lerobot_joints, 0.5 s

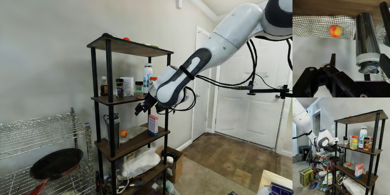R joints 6 8 3 -131 2 182 -3, 679 101 -72, 64 10 -76, -17 99 -1, 73. Camera 126 541 149, 74 -65 -17, -66 -75 1
{"j1.pos": 6.0, "j2.pos": 8.4, "j3.pos": 2.7, "j4.pos": -130.6, "j5.pos": 2.5, "j6.pos": 182.0, "j7.pos": -3.0, "grip.pos": 83}

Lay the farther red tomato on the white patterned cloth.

{"j1.pos": 4.8, "j2.pos": -8.8, "j3.pos": 2.6, "j4.pos": -130.0, "j5.pos": 0.9, "j6.pos": 167.9, "j7.pos": 0.1, "grip.pos": 83}
